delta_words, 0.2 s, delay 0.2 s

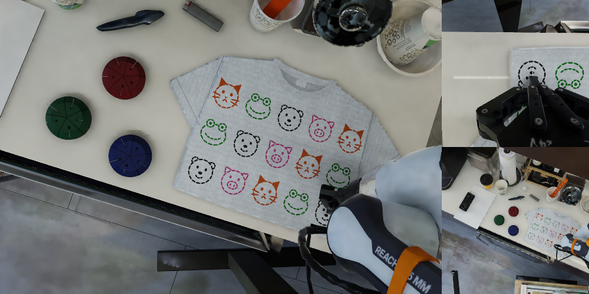R 343 817 -111, -9 96 -26, -94 0 33, 2. Camera 1010, 15 99 1, 99 -15 0

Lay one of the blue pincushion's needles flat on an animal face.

R left 1 up 3 near 2 tipaway 0 close 2
